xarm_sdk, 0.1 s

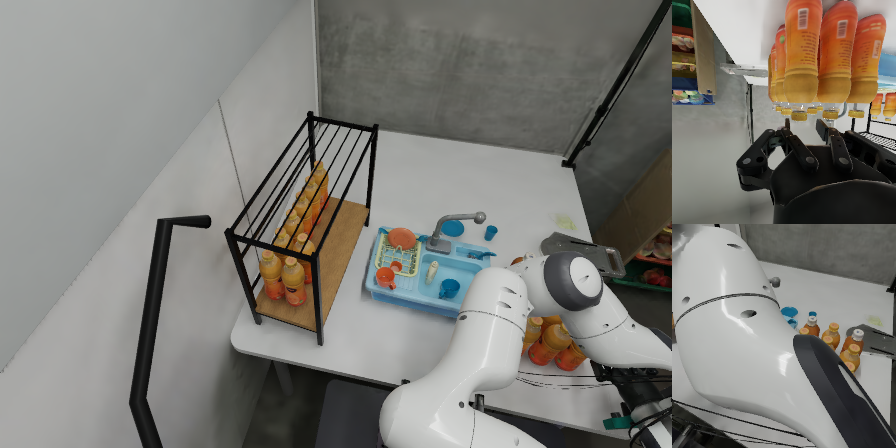R 345 -455 212, 96 18 -20, -18 98 -1, 51. Camera -149 173 1152, 65 9 -76, 13 -99 0
arm.set_servo_cartesian([344.6, -454.5, 212.5, -178.3, 78.3, -167.9])
arm.set_gripper_position(495)

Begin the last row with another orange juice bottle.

arm.set_servo_cartesian([311.6, -434.8, 231.7, -178.8, 76.3, -163.5])
arm.set_gripper_position(498)
